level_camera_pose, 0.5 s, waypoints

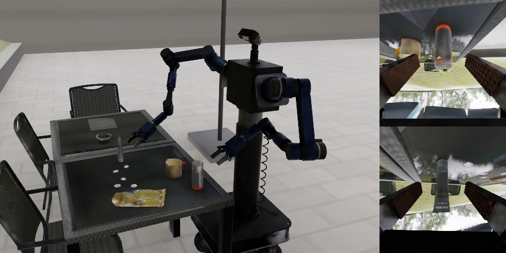R -359 829 1959, -68 47 -57, 64 0 -77, 74. L 129 782 1626, -79 56 -25, 30 0 -95, 74. Camera 922, 0 34 94, 100 0 0
R410707740432547443564500423074 L532695656421556475530500405074

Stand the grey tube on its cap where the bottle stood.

R404711736433547442565500424075 L532696656421556474531500405075
